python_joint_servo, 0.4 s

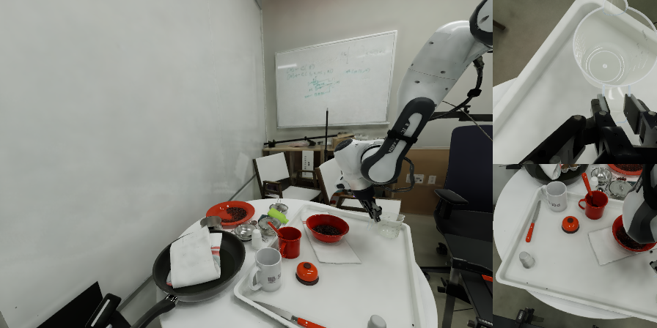R joints -29 28 -1 -126 -37 137 -32, 393 -299 90, -35 -27 -90, -56 83 -3, 24. Camera 406 559 528, 55 -80 -25, -83 -55 -7
arm.servo_j([-0.498, 0.491, -0.015, -2.203, -0.637, 2.394, -0.559])
arm.gripper.move(0.024)

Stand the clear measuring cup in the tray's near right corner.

arm.servo_j([-0.500, 0.498, -0.016, -2.199, -0.635, 2.403, -0.562])
arm.gripper.move(0.000)
